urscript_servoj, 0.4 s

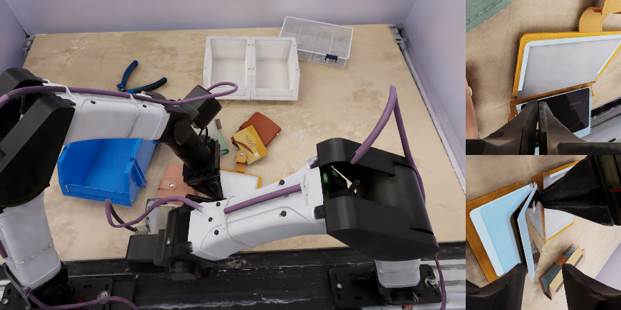R joints 86 113 72 -54 45 13, 136 -20 63, 70 -12 -70, 67 -22 71, 37. L joints -43 110 65 -31 19 -43, 205 5 22, -7 -40 -91, -2 -92 40, 0. Camera -119 -15 702, 53 -2 -85, -4 -100 0
servoj([1.4945, 1.9748, 1.2560, -0.9477, 0.7940, 0.2347]) # right
rq_move(144) # right
servoj([-0.7476, 1.9146, 1.1308, -0.5403, 0.3308, -0.7554]) # left
rq_move(255) # left

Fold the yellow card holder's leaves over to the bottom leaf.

servoj([1.4714, 1.9565, 1.2246, -0.9080, 0.7941, 0.1876]) # right
servoj([-0.7452, 1.9171, 1.1350, -0.5426, 0.3323, -0.7568]) # left
